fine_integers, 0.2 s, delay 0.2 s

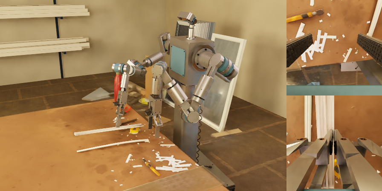R 541 101 73, 27 27 -92, 4 -96 -27, 2. L 421 393 134, 4 -3 -100, -1 -100 3, 92. Camera 947 1676 859, -32 -88 -34, -94 34 0
54086,10086,7294,-28385,-48,-3953,206,42067,39296,13396,31087,-185,561,9217

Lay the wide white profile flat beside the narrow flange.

51855,12623,6251,-28136,1564,-3603,0,42070,39300,13397,31088,-183,562,9217
